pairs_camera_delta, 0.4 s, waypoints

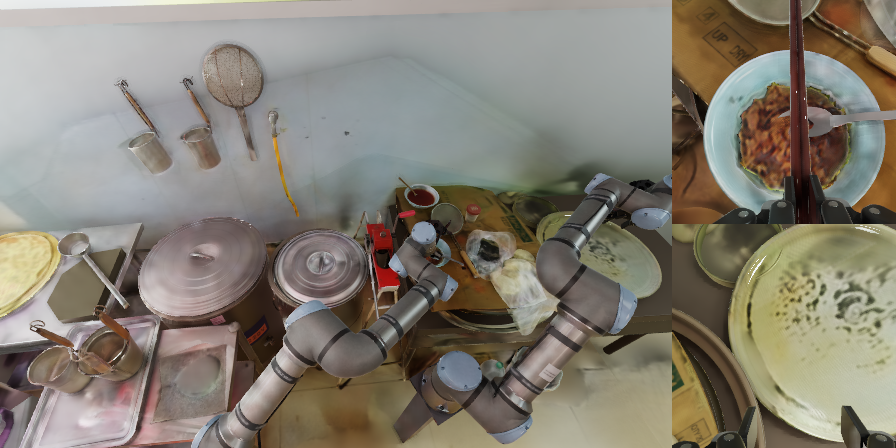R 1081 -2 1212, 14 40 91, 91 31 -28, 61. L 378 121 1300, 29 31 91, 79 46 -41, 14. Camera 1198, 0 -67 -74

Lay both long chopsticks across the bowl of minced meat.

R: position x=+0 y=+0 z=+0 grip=+1 | L: position x=-2 y=+9 z=+27 grip=-13
